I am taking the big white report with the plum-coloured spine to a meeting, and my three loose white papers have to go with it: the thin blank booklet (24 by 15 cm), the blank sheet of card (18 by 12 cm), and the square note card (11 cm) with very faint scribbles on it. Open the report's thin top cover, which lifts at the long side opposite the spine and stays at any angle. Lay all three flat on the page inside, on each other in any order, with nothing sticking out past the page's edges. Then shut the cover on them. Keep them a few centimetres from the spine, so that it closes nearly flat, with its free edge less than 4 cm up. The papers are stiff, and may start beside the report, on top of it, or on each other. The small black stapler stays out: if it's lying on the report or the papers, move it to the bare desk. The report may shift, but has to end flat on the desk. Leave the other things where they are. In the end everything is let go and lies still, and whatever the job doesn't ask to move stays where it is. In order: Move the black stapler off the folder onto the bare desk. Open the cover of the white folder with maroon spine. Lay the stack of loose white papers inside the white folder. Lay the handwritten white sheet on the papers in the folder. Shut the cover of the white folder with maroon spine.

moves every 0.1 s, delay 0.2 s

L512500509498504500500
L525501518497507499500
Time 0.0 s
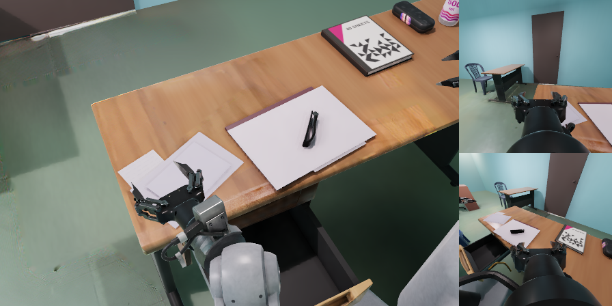C552 R620662440426557536542497591088e714633333 L462662367444525579581499558089e512673224

L526499518498507499500e478489509
L526500519498506500500e475486509
L527502520496507501500
L533503523496508499500
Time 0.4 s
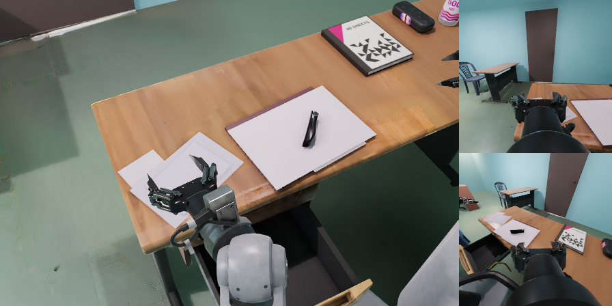C552 R620662440426557536542497591088e714633333 L471662373450529582586501552089e507671228

L522501516498505499500e483493513
L522501516499505500500e480489513
L525504518497506501500
L531506523497506500500
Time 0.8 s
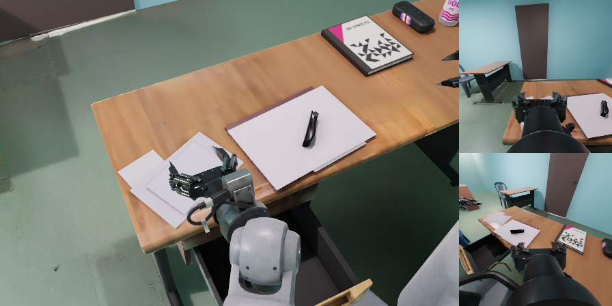C552 R620662440426557536542497591088e714633333 L481663380458533584590502544089e501670235

L522503517499504499500e486495518
L522504516498504499500e482489517
L523506517497505501500
L531507523497507500500
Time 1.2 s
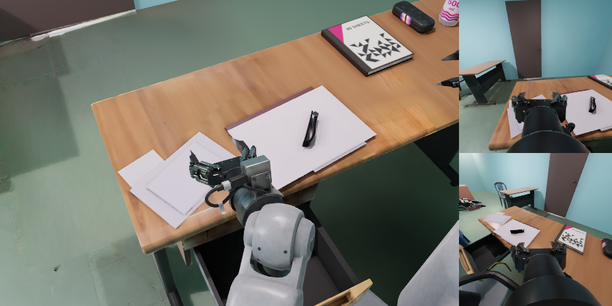C552 R620662440426557536542497591088e714633333 L490666387463536586592503539089e497670242

L521505516498505500500e488494519
L521505516498504500500e485490520
L524507518497505501500
L532509522497507499500
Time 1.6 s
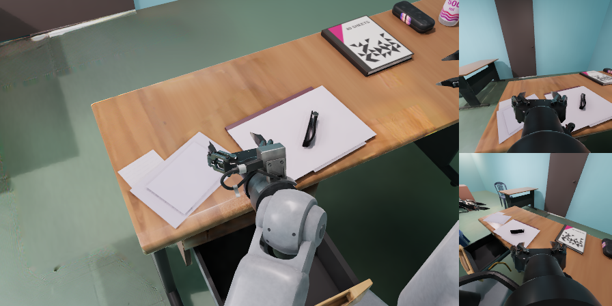C552 R620662440426557536542497591088e714633333 L500668394469539587595504532089e493669251

L521506515498504499500e490492520
L520506515498504500500e487487521
L524508518498506501500
L530510522497507500500
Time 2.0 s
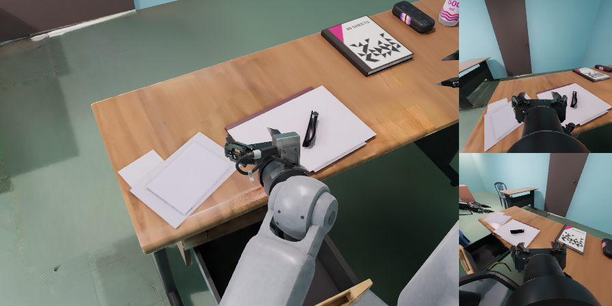C552 R620662440426557536542497591088e714633333 L510671401476542588597504525089e490667261

L520507515498504500500e491490523
L520507515498504499500e488484523
L523510517497506500500
L529511521496507500500
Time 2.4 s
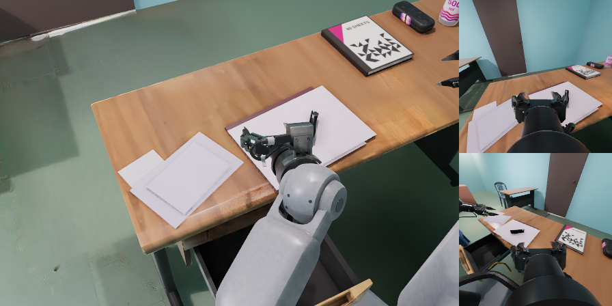C552 R620662440426557536542497591088e714633333 L519674408483545588598504518089e487665270

L521508515497505500500e493487524
L520508515498506500500e490481523
L522511518497507501500
L528514521496508500500
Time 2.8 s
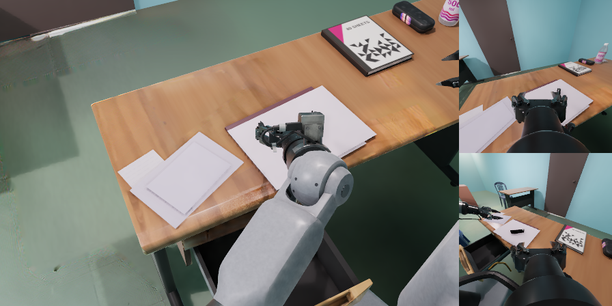C552 R620662440426557536542497591088e714633333 L528677415490548587600504509089e485661280

L521510514497505500500e494482524
L518511514496506500500e491475523
L521514517495510501500
L525517520495511500500
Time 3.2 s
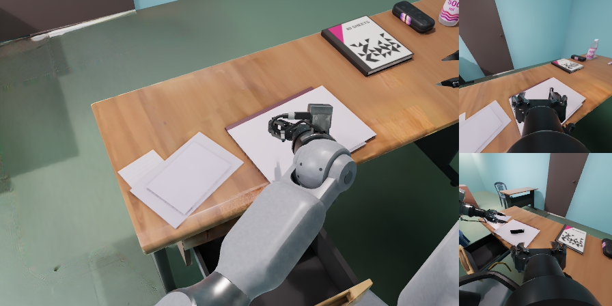C552 R620662440426557536542497591088e714633333 L538682422499553585600503499089e483655289

L515512513497506500500e496479520
L512512511496507500500e493471519
L512513510495510501500
L511514511496509500500
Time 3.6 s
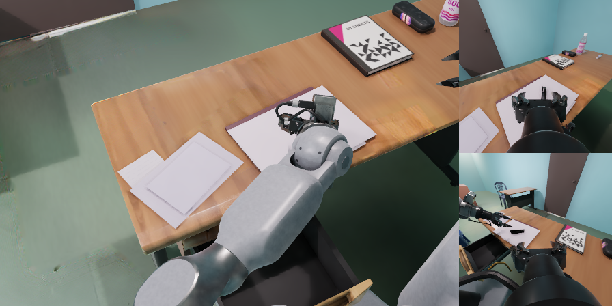C552 R620662440426557536542497591088e714633333 L546687427511557581599501486089e482648297

L508511508497506500500e497475515
L505511505497505500500e495471514
L502509504498505501500
L501510503498504501500
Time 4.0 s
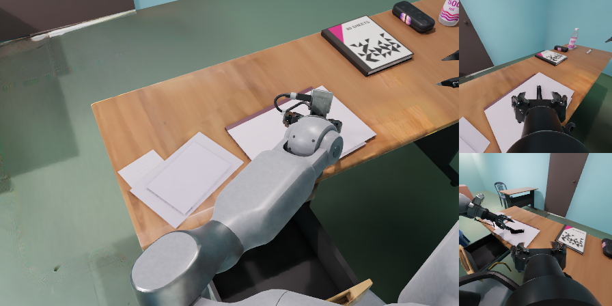C552 R620662440426557536542497591088e714633333 L551692431520561577597499476089e481640302

L502508502498503501500e499482509
L502507502499503500500e499478510
L501507502499503501500
L500509501498503501500
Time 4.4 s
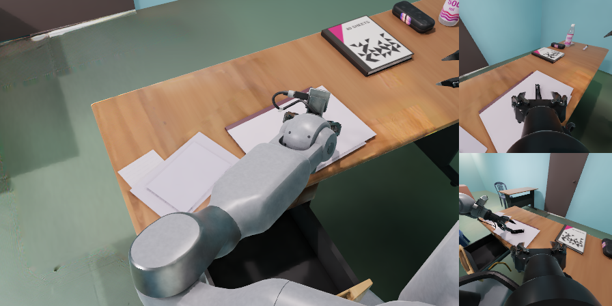C552 R620662440426557536542497591088e714633333 L552695432524563574596499471089e480634305

L502506501
L500503501e500489505
Le500490505
hold
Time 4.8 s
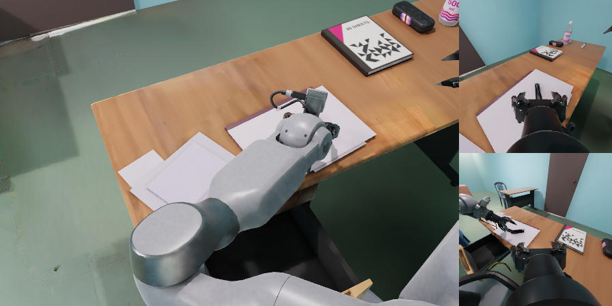C552 R620662440426557536542497591088e714633333 L552697432525564573595498469089e480630307

hold
hold
L502509501500500500460
L502518501500500500460
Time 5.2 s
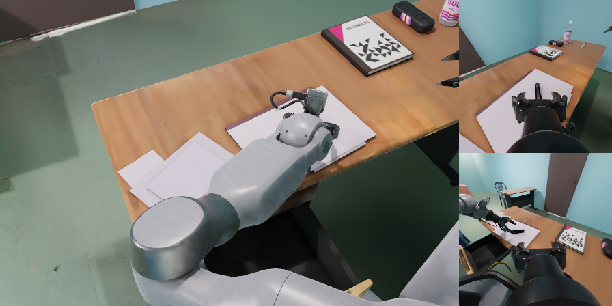C552 R620662440426557536542497591088e714633333 L552697432525564573595499469089e480629308

L502522499499500500460
L501519498499500500460
L501510499500500500462
L500506499500500499474
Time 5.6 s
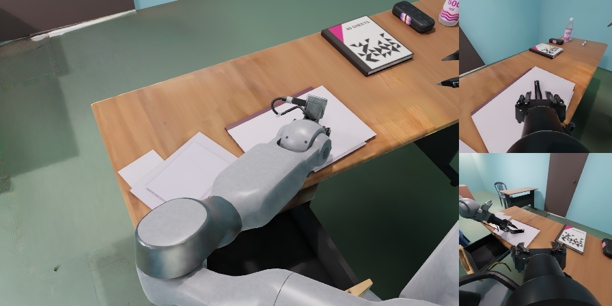C552 R620662440426557536542497591088e714633333 L552703432525564573595499469036e481631308

L500503499500500499487
L500503499499500500488e500496502
L499503499499500500488e500495502
L499503498
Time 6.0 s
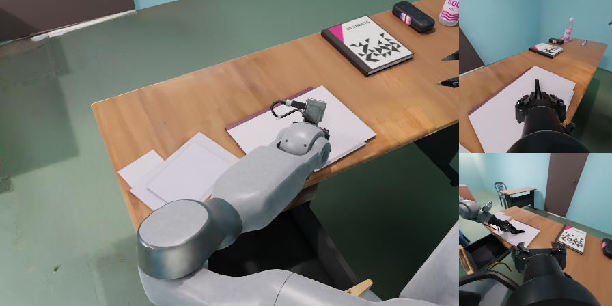C552 R620662440426557536542497591088e714633333 L553704432525564573595498468022e481632309

L499496499
L499490499
L499472499
L499454502
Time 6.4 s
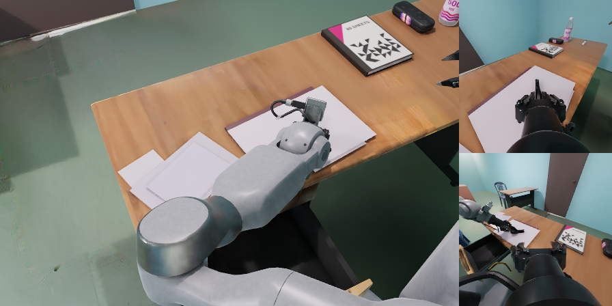C552 R620662440426557536542497591088e714633333 L553704431525565572595498468022e481629309

L500462505
L500481504
L500496501
L499496502
